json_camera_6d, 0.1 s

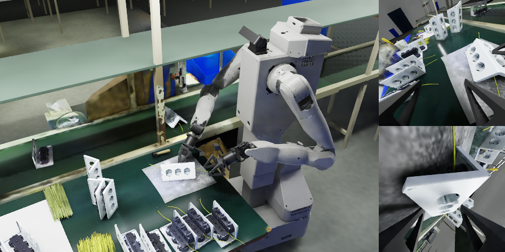R -48 191 1903, -43 86 -27, 8 -26 -96, 74. L 93 218 1727, -88 48 -5, -19 -26 94, 90. Camera 1281, 0 -83 -56
{"right": {"position": [-0.048, 0.191, 1.903], "rotation": [0.897, 0.440, -0.043, 0.084, -0.264, -0.961], "gripper": 0.074}, "left": {"position": [0.093, 0.218, 1.727], "rotation": [-0.438, -0.838, -0.325, -0.194, -0.265, 0.945], "gripper": 0.090}}

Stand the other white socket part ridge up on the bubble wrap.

{"right": {"position": [-0.052, 0.188, 1.907], "rotation": [0.893, 0.451, -0.009, 0.094, -0.206, -0.974], "gripper": 0.076}, "left": {"position": [0.093, 0.219, 1.729], "rotation": [-0.438, -0.838, -0.325, -0.194, -0.265, 0.945], "gripper": 0.089}}
